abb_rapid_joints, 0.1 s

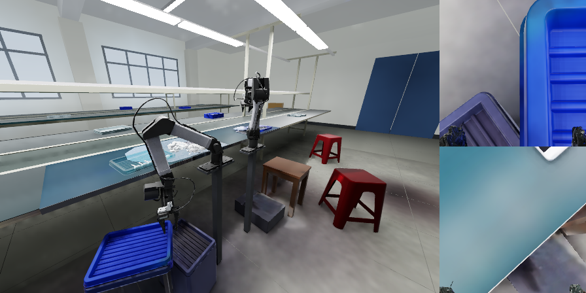R joints -43 69 74 -64 0 -1, 214 -377 244, 38 -34 -86, -67 -74 0, 50. L joints 72 151 51 18 -42 -74, -18 490 -199, -60 29 -75, 49 87 -6, 49. Camera -543 710 371, 66 -68 -32, -71 -70 0
T_ROB_R: MoveAbsJ [-43.1,69.3,74.4,-64.1,-0.4,-1.0], vmax, fine, tool0;
T_ROB_R: g_MoveTo 49.8;
T_ROB_L: MoveAbsJ [72.4,151.2,50.7,18.0,-41.8,-73.8], vmax, fine, tool0;
T_ROB_L: g_MoveTo 48.8;

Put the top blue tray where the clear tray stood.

T_ROB_R: g_MoveTo 49.9;
T_ROB_L: MoveAbsJ [72.1,154.4,52.8,21.0,-39.8,-74.4], vmax, fine, tool0;
T_ROB_L: g_MoveTo 49.6;
